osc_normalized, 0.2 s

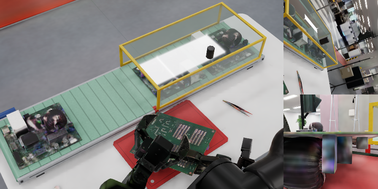R 348 93 59, 80 58 -15, -13 -8 -99, 24. L 390 89 191, 54 -83 -14, -81 -48 -34, 93. Camera -175 512 1128, 57 -32 -76, -49 -87 0

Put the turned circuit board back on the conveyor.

[-0.006, 0.007, -0.007, -0.001, 0.004, 0.003, 1.00, 0.000, 0.002, -0.002, 0.000, 0.000, 0.000, -0.99]
